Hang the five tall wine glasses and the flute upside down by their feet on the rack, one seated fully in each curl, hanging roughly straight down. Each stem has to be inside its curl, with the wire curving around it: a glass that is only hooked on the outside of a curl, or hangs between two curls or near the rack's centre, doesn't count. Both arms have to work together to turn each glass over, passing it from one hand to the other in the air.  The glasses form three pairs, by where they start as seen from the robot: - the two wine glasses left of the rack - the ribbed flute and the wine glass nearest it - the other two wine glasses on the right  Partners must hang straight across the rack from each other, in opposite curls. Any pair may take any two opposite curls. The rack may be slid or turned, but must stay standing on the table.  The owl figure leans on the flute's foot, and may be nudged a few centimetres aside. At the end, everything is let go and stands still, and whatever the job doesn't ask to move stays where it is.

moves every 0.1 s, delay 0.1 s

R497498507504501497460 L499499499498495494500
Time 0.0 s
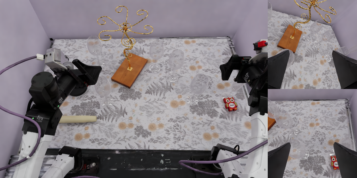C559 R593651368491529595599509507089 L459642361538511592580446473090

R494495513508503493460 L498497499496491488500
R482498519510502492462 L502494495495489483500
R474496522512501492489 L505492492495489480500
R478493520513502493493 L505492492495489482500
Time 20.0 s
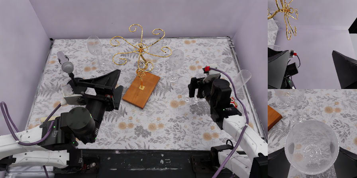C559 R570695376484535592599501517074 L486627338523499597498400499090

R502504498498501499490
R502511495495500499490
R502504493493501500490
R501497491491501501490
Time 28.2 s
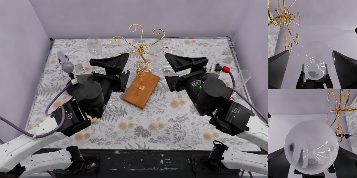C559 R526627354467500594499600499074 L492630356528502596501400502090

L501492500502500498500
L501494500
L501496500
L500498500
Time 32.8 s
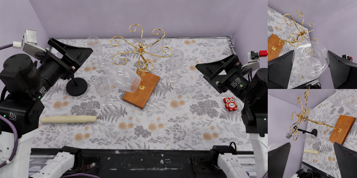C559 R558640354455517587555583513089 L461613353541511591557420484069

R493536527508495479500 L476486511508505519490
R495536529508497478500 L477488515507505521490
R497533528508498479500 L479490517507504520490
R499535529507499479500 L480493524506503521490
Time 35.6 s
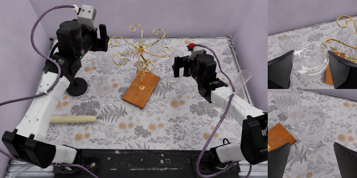C559 R554685398473532591596501529089 L467638397531524592595497469069

R501512495 L503496496504501502490
R501513495 L503496496504501502490
R501513495 L503498496504501502490
R501512495 L502498496504501502490
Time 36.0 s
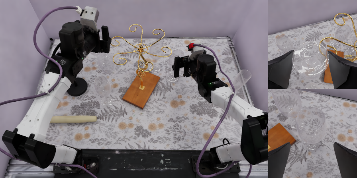C559 R554686397473533590596501528089 L468639396533525591594498467069

R500508497 L500496497504500501490
R500503499 L498491498505500501490
L498490498506500501490
L498490498506500501490
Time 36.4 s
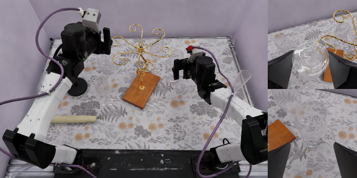C559 R554688396473535590596500529089 L469640396533526591594498466069

L498490498506500501490
L498490498505499501490
L499491499504499500490
L499495500
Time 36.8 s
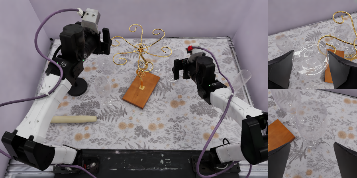C559 R554688396473535590596500529089 L469639395533523591594499466069

hold
L499502501
L500503501
L500503501
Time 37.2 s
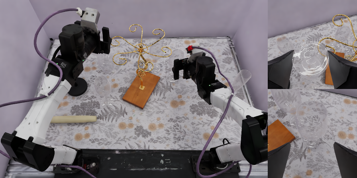C559 R554688396473534590596500529089 L468637395532521592594500467069

L500503501
L500502500
L500502500
L500502500
L500502500
L500502500
L500502500
L501502500
L501502500
L501502500
L500502500
L500502500
L500502500
L509503501499502499490
L517504502499504499490
L521506496498505499490
L520506490498506500490
L518502487499505499490
L517501486499505499490
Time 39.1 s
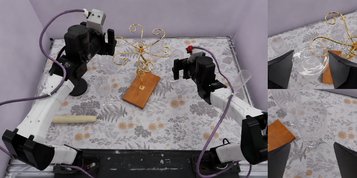C559 R554688396473534590596500529089 L474639394537523590593500462069

L519500488499505499490
L520498491500505499490
L519498494499504499490
L518498497499504499490
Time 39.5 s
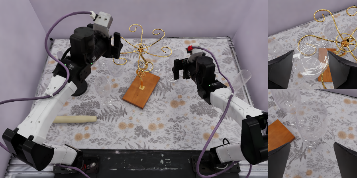C559 R554688396473534590596500529089 L481640391543524587590500456069

L517499502498503499490
L517497505498503499490
L516494508498502498490
L516493508498502498490
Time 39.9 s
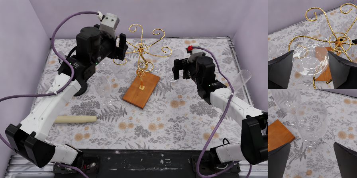C559 R554688396473534590596500529089 L486642392545528585588500453069

L512493511498501498490
L508494514497500499490
L504495517497499499490
L501495519497498499490
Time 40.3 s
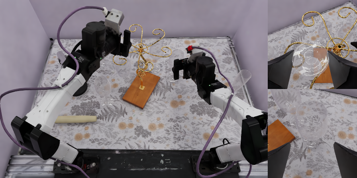C559 R554688396473534590596500529089 L489642396546530584588499452069

R500498501501500501500 L500495518498498499490
R500496502 L496494519499497500490
R497498511502500502500 L492492518500497499490
R494501519503500502500 L490490518501496499490
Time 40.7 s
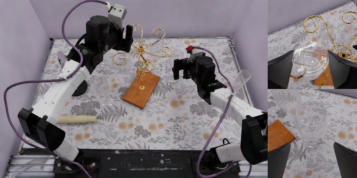C559 R554688397473534590596500529089 L490643400544532584589499454069

R491506527503500502500 L487488516502496498490
R489504532503500502500 L487485516504496498490
R488496535504500502500 L485486511504496498490
R488488537506500502500 L484485507504496498490
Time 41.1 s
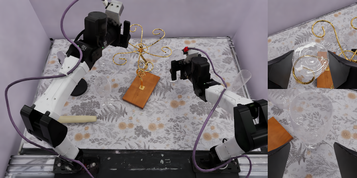C559 R552698403474539588596500529089 L486642405541532586590499457069

R488486534506500502500 L484485505505497497490
R490488530505500502500 L484484503505497497490
R492487521504500502500 L485484501506497497490
R495485514504500502500 L487484498506498497490
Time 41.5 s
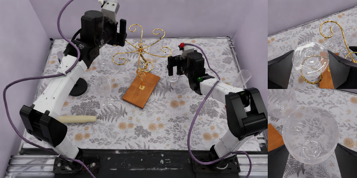C559 R550700410473538588596500529089 L483642406538532587592499460069

R496482509505500502500 L487484495507498496490
R496481508505500502500 L486482494507498496490
R496481508505500502500 L488481492508498496490
R497482508504500502500 L489480491507499496490
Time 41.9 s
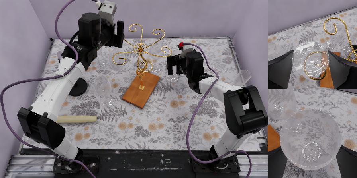C559 R550700411473538588596500529089 L480643405537532587592499461069

R497483507504500502472 L496481488507500496490
R498488505503500501472 L500482486507502497490
R499494502501500501479 L502484485506502497490
R499497500501500501487 L503484485506502497490
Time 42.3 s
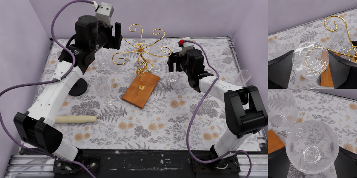C559 R549696413473535590596500529076 L478642402537530588592499462069

R500500499499500500487 L505484487506502497490
R500503498498500500487 L507484488506503497490
R501496497497500499490 L508485490506503497490
R501489495496500499490 L508486491506503496490
